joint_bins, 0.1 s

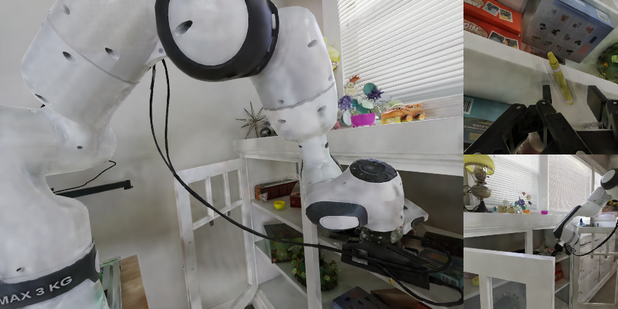R joints -48 56 31 -107 19 180 -69, 675 -211 -370, 51 16 -85, -29 96 0, 44. Camera 108 -422 -7, 52 85 -7, 85 -53 -9

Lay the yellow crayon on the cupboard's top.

127 128 128 128 127 128 128 10
